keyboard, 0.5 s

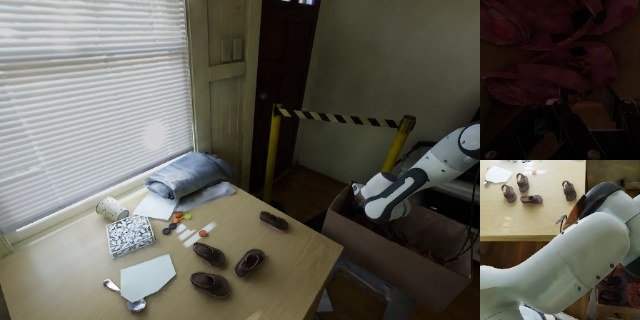R 533 839 828, -22 95 23, -70 1 -72, 41. Camera 754, 2 52 85, 100 -3 0

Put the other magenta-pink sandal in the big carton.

> x1
